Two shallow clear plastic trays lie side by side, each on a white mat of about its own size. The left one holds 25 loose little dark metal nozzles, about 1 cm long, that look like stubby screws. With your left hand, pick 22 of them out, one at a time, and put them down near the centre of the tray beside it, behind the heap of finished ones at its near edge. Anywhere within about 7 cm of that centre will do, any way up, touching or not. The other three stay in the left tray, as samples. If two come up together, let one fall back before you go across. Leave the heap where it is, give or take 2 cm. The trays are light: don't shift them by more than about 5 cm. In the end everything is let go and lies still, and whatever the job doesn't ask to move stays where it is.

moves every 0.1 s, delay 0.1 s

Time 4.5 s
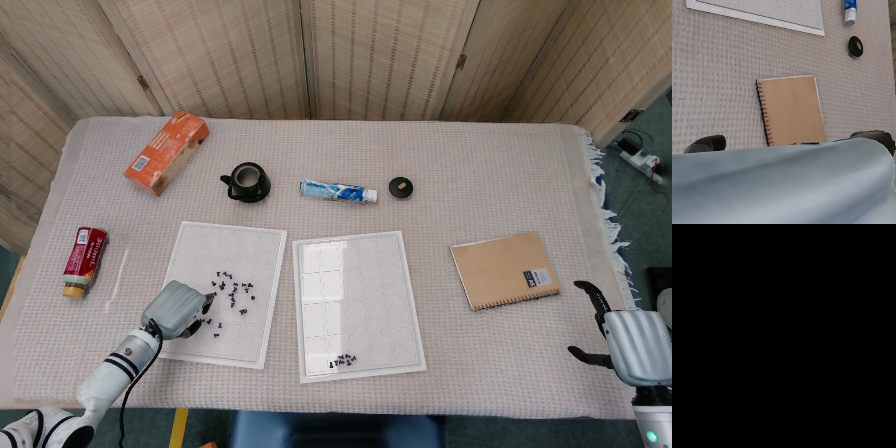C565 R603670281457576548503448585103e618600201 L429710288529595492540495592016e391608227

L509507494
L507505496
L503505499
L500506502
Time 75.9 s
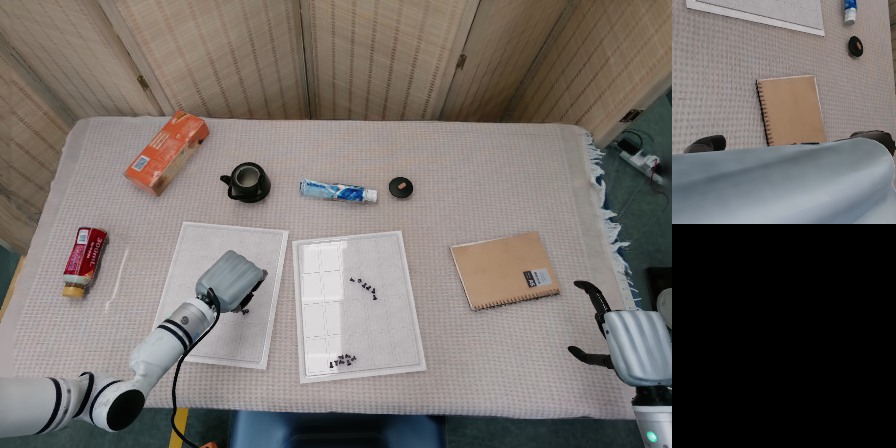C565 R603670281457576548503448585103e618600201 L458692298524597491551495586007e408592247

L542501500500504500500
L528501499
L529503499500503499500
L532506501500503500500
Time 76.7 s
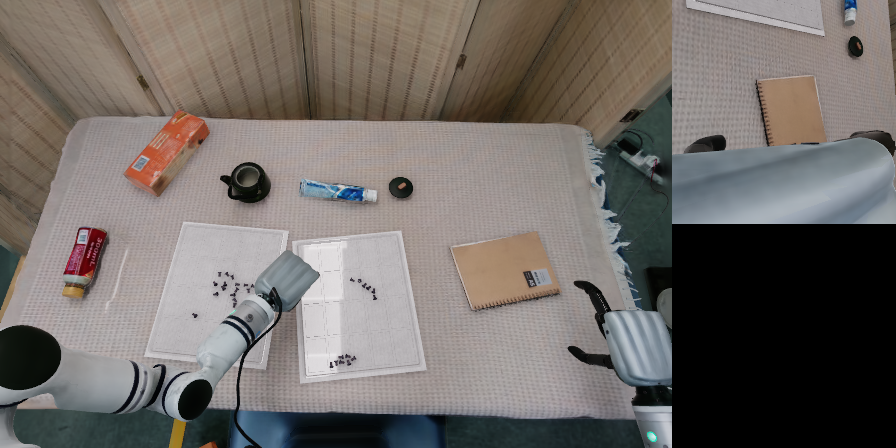C565 R603670281457576548503448585103e618600201 L483695299521597490557496582007e424597255

L539510500500504501500
L527507499
L526509499500502500500
L529514501501503501500
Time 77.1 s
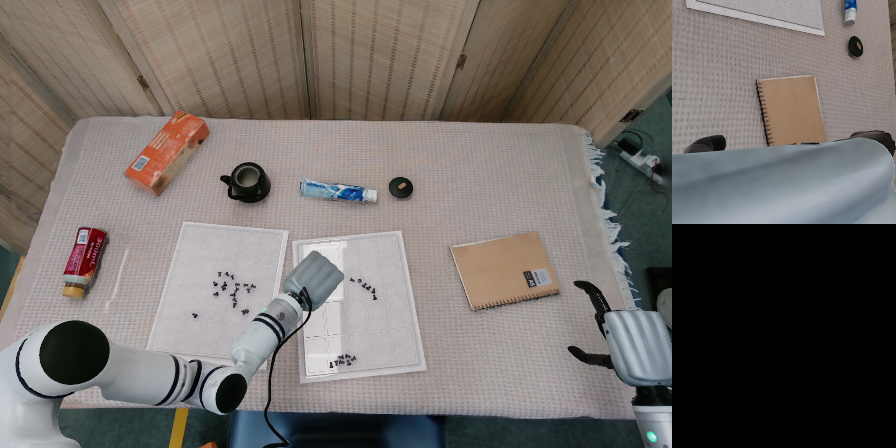C565 R603670281457576548503448585103e618600201 L494698300520598490560496580007e434601257

L536516498501504501500
L525512498
L522515498500502500500
L521518500500502501500
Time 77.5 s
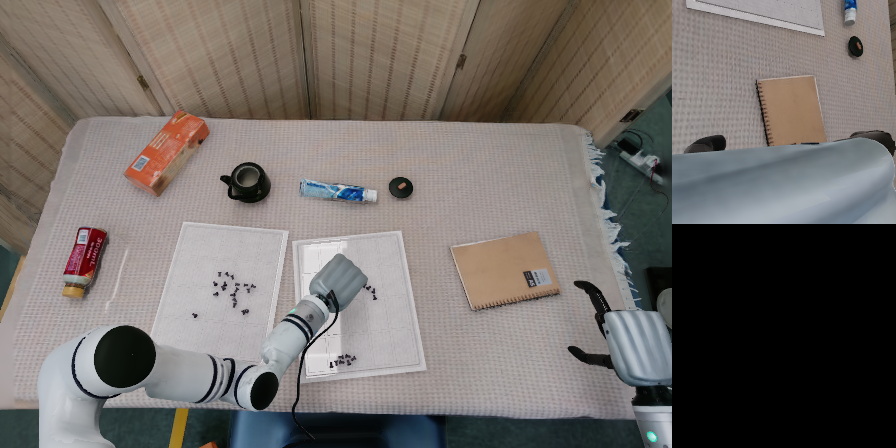C565 R603670281457576548503448585103e618600201 L505704300518598491563496578007e443607257

L522518498499503501500
L518515498
L514512499500502500500
L509508498
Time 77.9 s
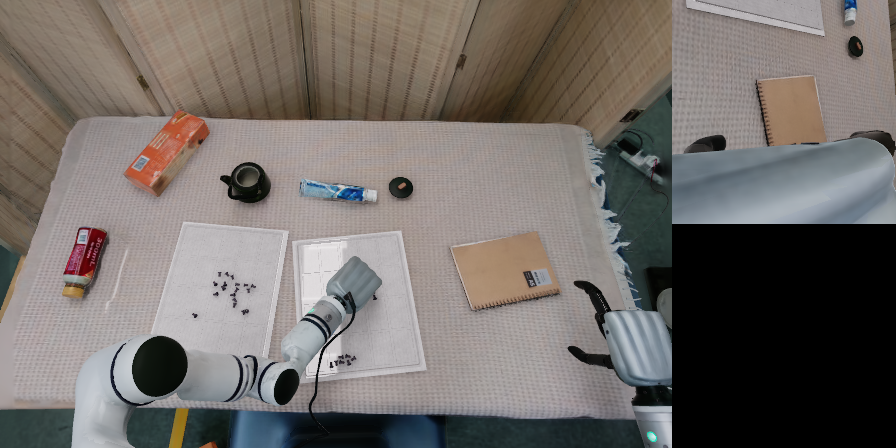C565 R603670281457576548503448585103e618600201 L512710300516598490565497576007e449612256

L505507499
L504508499500501500500
L504509498500502500500
L502509498
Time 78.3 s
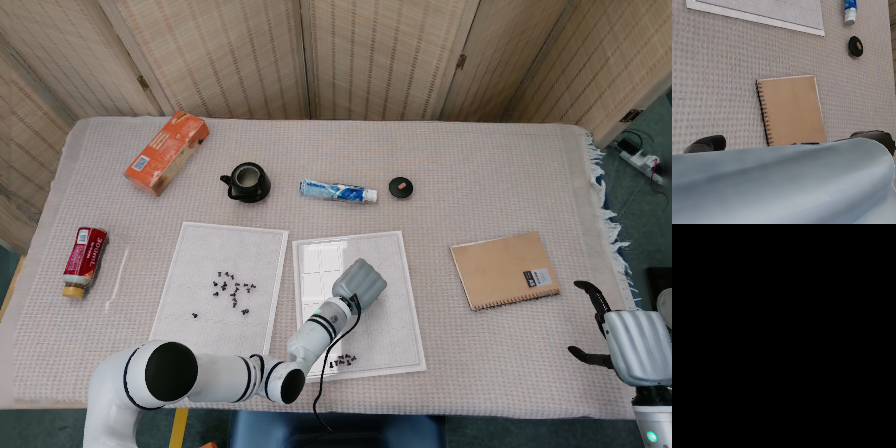C565 R603670281457576548503448585103e618600201 L515713300516598490567497574007e451615254

L501509499500501501500
L502509499500502501500
L502507498
L501504498
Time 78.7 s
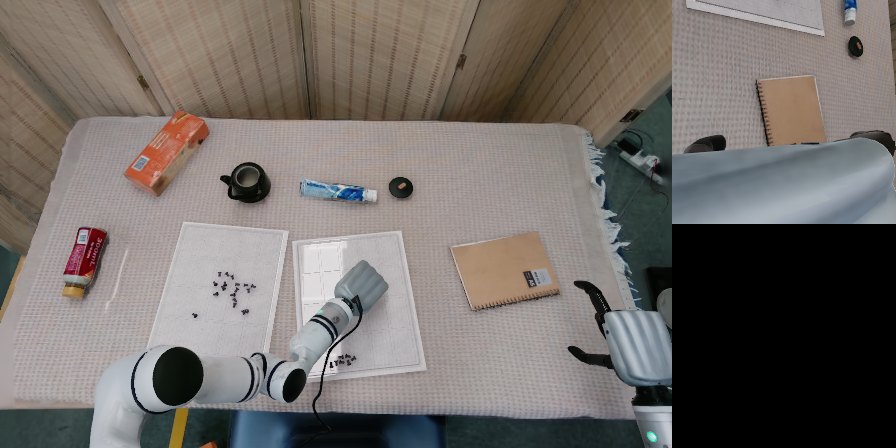C565 R603670281457576548503448585103e618600201 L515716300515598490568497573007e451618253

L500502499
L500501499
hold
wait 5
L500494500500499500521
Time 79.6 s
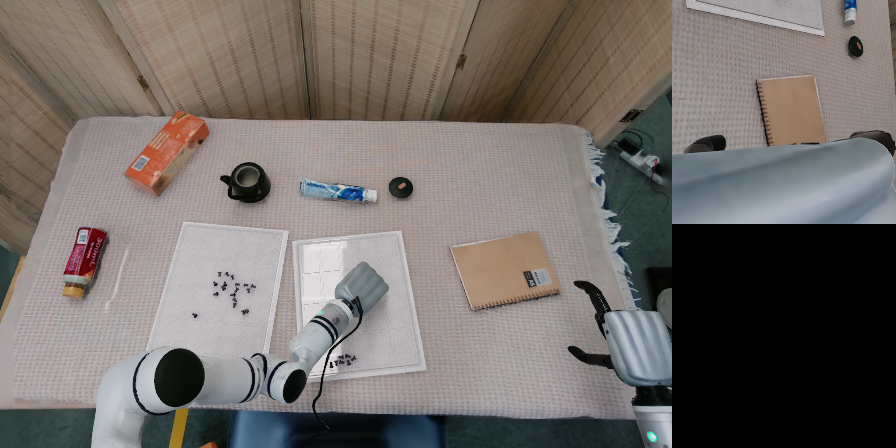C565 R603670281457576548503448585103e618600201 L515716300515598490568497573007e451618253

L500488500500498499521
L490474502500498498509
L479466502499498498500
L462464503500497499500
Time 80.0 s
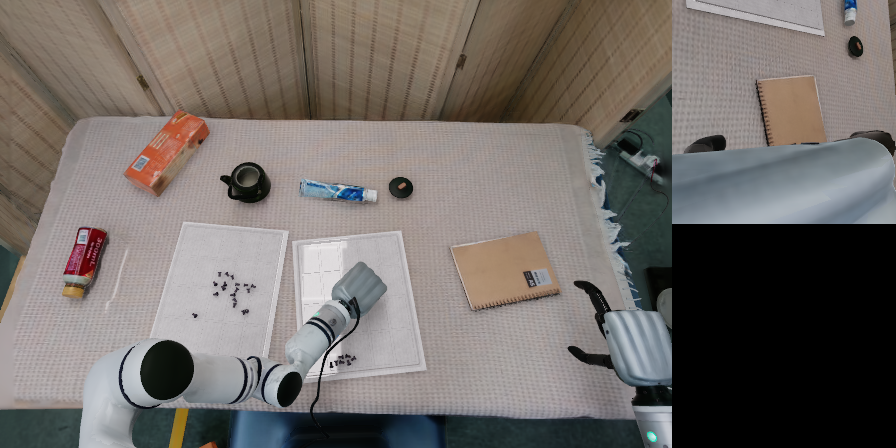C565 R603670281457576548503448585103e618600201 L513710298517598488567497574016e448613255

L452465501500497499500
L447467500500497499500
L447466501500497499500
L453479501
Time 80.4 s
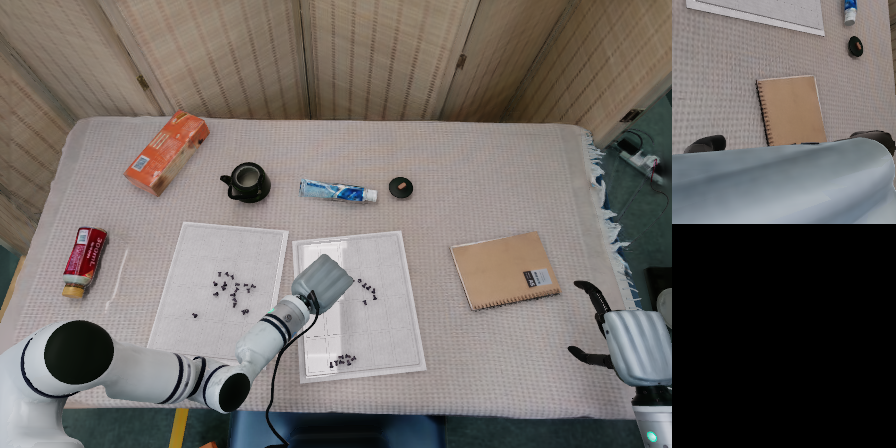C565 R603670281457576548503448585103e618600201 L495697297519597488565497576016e432600256

L458491501500498499500
L461498498
L473499500
L474500500500498500500
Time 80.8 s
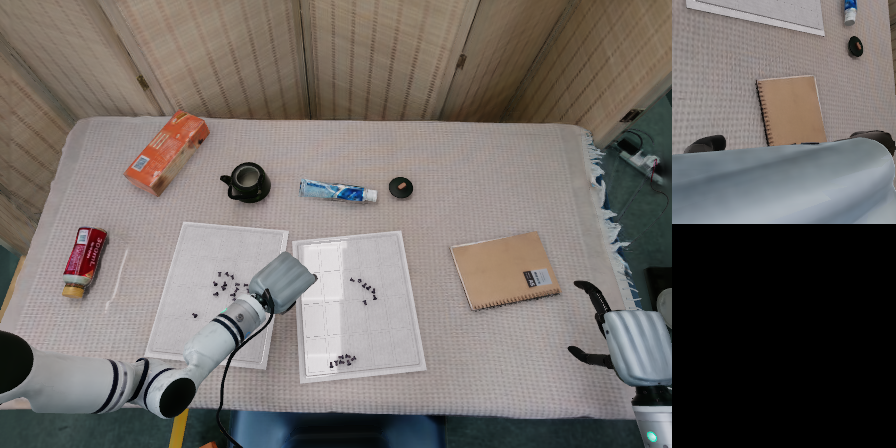C565 R603670281457576548503448585103e618600201 L479693297521597488563496578016e418594252

L469500498
L460502498499498500500
L473501501
L473502501
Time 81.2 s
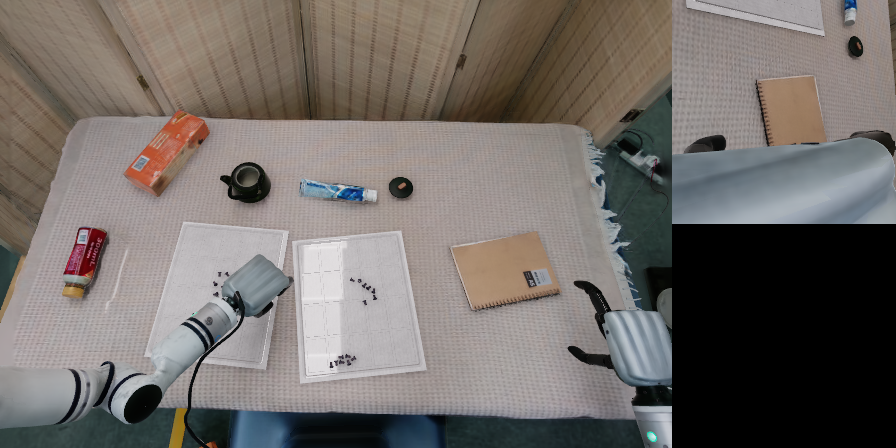C565 R603670281457576548503448585103e618600201 L468693295523597487561496579016e409593248

L469503499500499500500
L459506500
L472504501
L473505500500498501500
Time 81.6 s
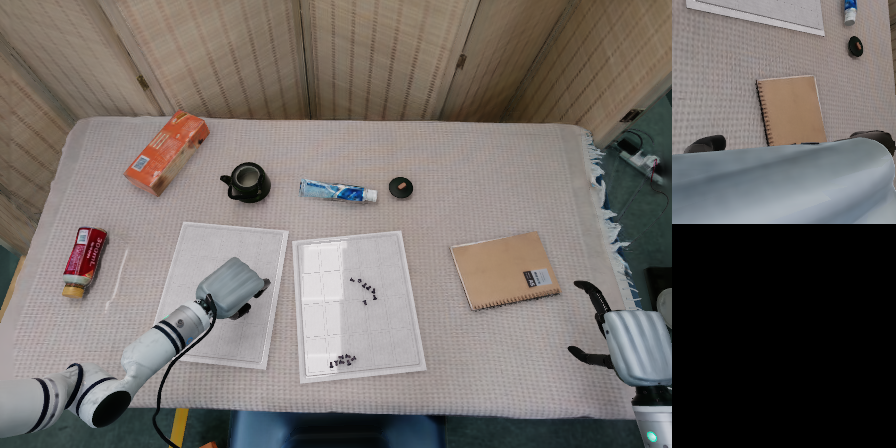C565 R603670281457576548503448585103e618600201 L456695294524596487560496580016e403593243

L469507499
L460509500500498500500
L473505501
L474507500
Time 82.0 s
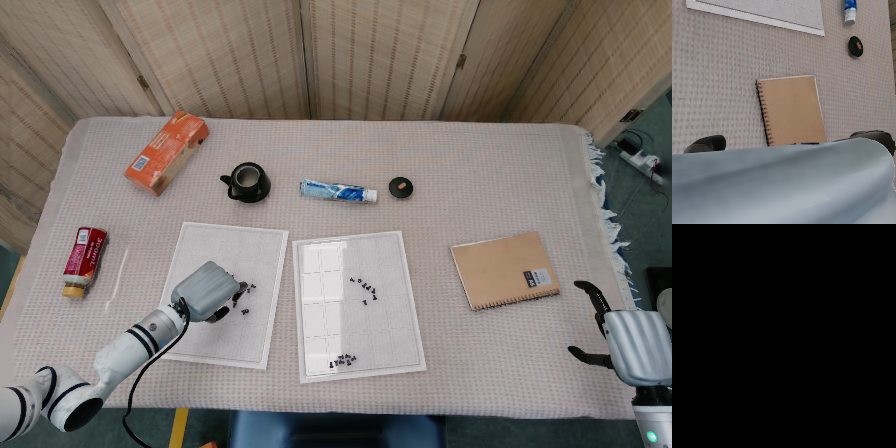C565 R603670281457576548503448585103e618600201 L445698293525596486559496581016e399595239

L471510500500499500500
L463515498
L477509499
L479512499500499500500
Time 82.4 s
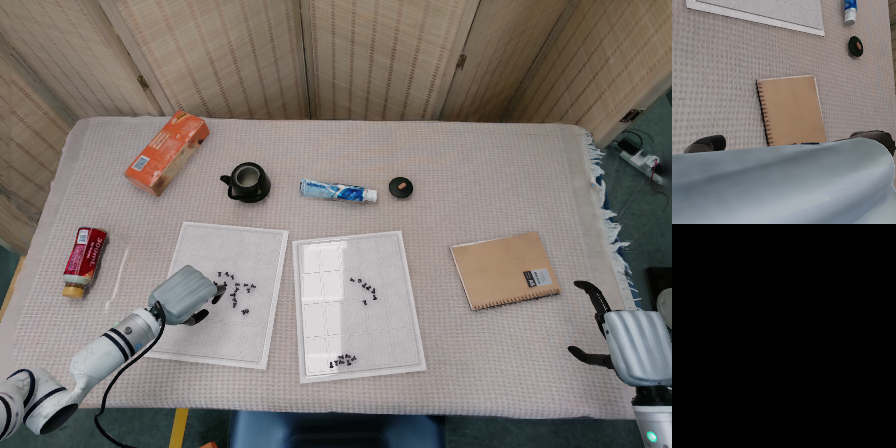C565 R603670281457576548503448585103e618600201 L433702292525596486558497582016e396599236

L479516500
L475519498
L482515499500499500500
L489509500
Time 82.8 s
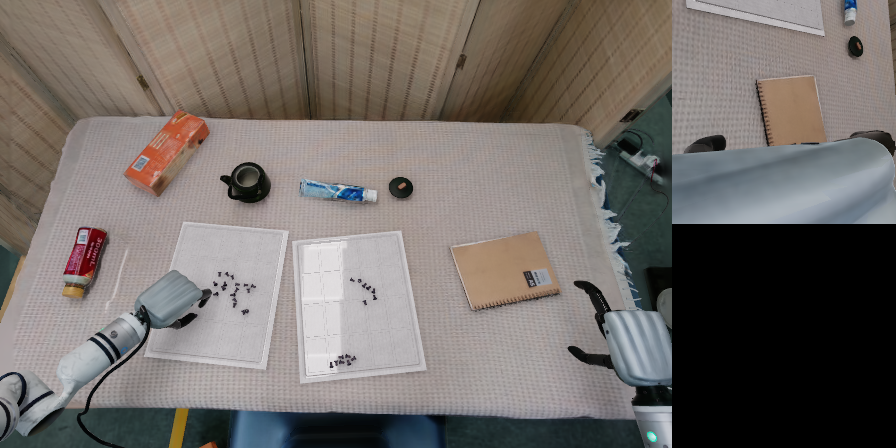C565 R603670281457576548503448585103e618600201 L425708292527595486556496583016e396605235

L494509500
L496510500
L496511499500499499500
L497509500
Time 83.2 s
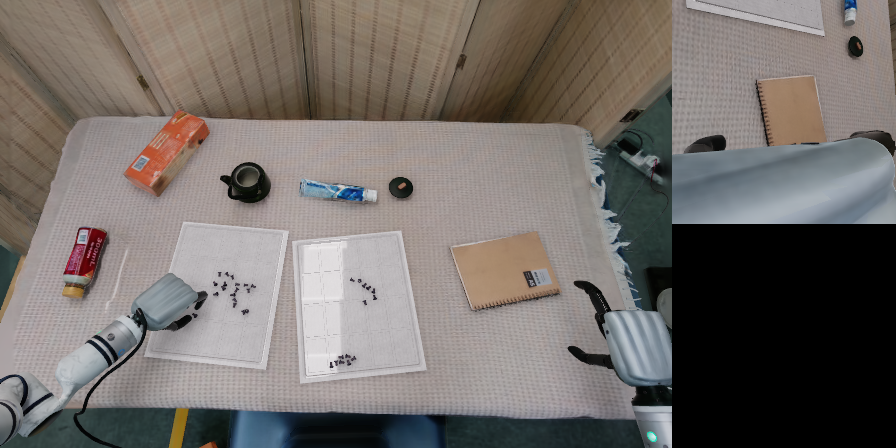C565 R603670281457576548503448585103e618600201 L422712292527595486555496583016e396609234

L497508500
L498505500
L499505500
L500506500
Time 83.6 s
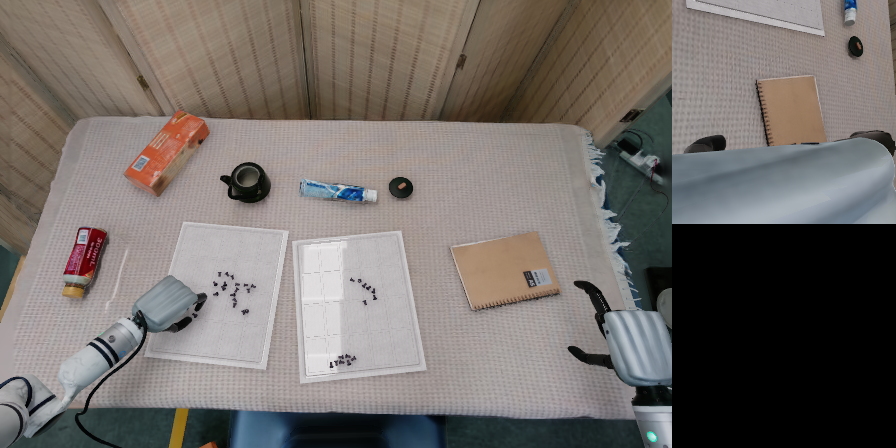C565 R603670281457576548503448585103e618600201 L421715292528595487555496583016e397613233

L500507500
L500504500
hold
hold
